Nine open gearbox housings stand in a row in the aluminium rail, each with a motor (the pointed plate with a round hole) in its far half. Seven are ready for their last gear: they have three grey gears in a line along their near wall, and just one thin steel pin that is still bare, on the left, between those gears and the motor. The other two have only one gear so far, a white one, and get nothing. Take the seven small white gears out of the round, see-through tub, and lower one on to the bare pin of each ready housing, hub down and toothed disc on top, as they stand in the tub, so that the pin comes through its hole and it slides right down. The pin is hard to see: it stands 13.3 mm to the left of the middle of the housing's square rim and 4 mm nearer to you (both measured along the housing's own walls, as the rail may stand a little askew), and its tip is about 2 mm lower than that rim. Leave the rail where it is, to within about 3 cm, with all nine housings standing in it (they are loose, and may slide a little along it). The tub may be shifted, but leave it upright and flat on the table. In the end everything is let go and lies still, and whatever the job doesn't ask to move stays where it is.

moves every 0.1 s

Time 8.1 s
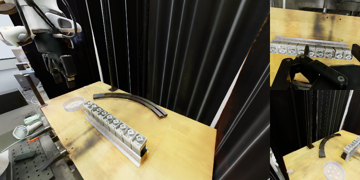C529 R432542331499600491415504553088e341448265

R496502506500500500460
R493505511500500500460
R484511525501501500460
R476516537501502500460
R467524552502503500462
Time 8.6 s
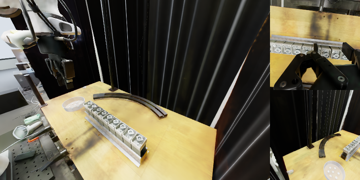C529 R428544338499600491415504552051e342447266

R461528562502503499471
R457532567502504499481
R456533569502504499490
R457533569503504500500
R457533569503505500500
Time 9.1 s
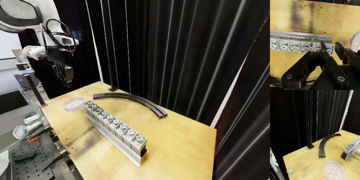C529 R413554360500600493416504554027e348445273

R458532569503505501500
R458531570503505501500
R459530573503505501500
R459530574503505501500
R458533574502505501500
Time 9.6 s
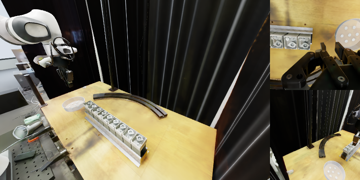C529 R396566386501600497418503557027e357443291

R458536574502505502500
R461543571502505502500
R464550569502504501500
R473555557501503500500
R479557548501503500500
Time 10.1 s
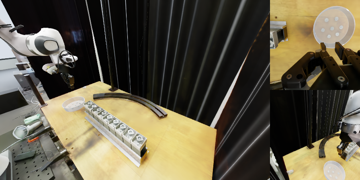C529 R381582408500600499419500559027e366447312

R487552535500503500500
R493546525
R498534518
R501525513
R502515510
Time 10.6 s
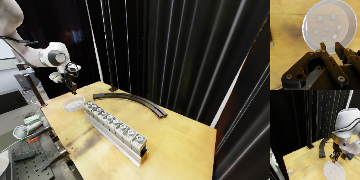C529 R378598414499600498420500560027e373454327

R503509508
R503504506
R503501505
R503500505
R503499505
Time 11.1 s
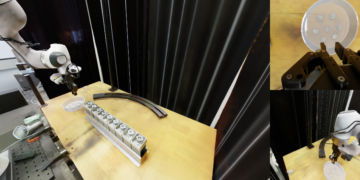C529 R378599415499600499420500560027e374455329

R503499505
R502500504
R501500502
hold
hold
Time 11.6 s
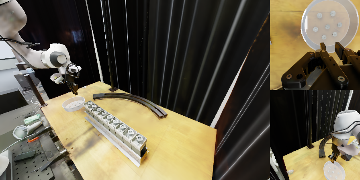C529 R378599416500600499421501561027e373455329

hold
R496502497
R491504495
R481509488500501500500
R471513481
R466518475500502500500
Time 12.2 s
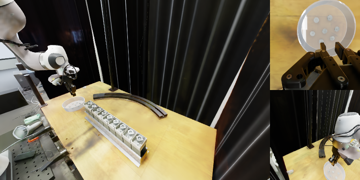C529 R373602414500600499421501562027e372455330

R464521473
R471522476
R480523480
R490520486
R496517490
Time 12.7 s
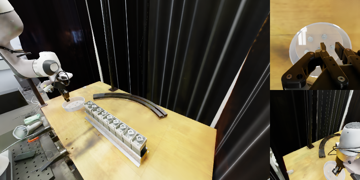C529 R363609409500600499422501562027e370456333

R500512493
R500508495
R500503496
R500501496
R500499497
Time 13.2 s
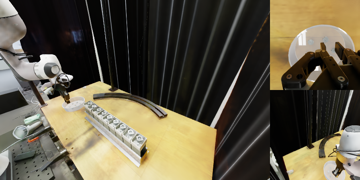C529 R363613408500600499422501563027e371458335

R500499497
R500499497
R500499497
R500499497
R500499497
R501499497
R501498498
R501498498
R501497499
R501497499
R500504500
R500511499
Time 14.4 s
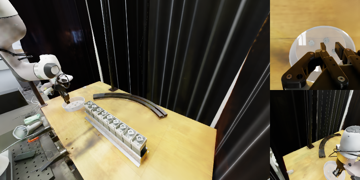C529 R363613407500600500422501563027e371458335

R500519499
R499526500
R498528501
R497526502
R497521504
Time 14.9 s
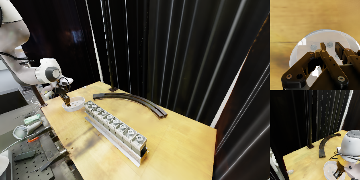C529 R363618405501600500422501563027e371460338

R498516506
R499512508
R499510508
R499510508
R499510507
R499510507
R499510507
R499510507
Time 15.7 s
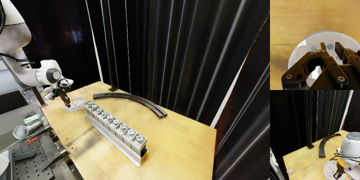C529 R363620405501600500422501563027e371462340

R499510507
R499510506
R499508505
R500505503
R500502501
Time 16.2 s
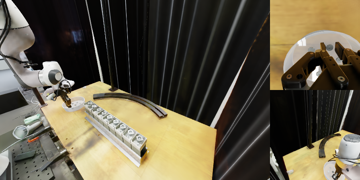C529 R363623407500600499422501563027e371464342

hold
R500500500
hold
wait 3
R500500500500501500473
R500500500500501500473
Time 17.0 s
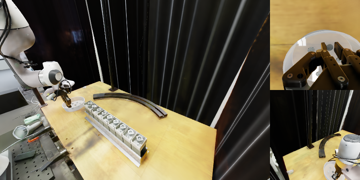C529 R363623407500600499422501563019e371464342

R500500500500501500477
R500500500500500500486
R500500500500500500487
R500500500500500500487
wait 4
R500494500
R500488500
R500473499
R500458499
R502437495
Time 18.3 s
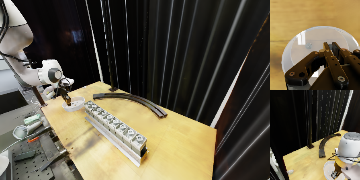C529 R362619410501600501423500564014e370462339

R506421489
R520416479
R532417470
R549434459
R559450452498498500490
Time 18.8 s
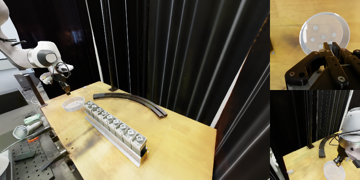C529 R370595409501600502424500565014e368450322

R566470449498498501490
R568484448498498501490
R568492450498498502490
R567496452498498502490
R559498458498498502490
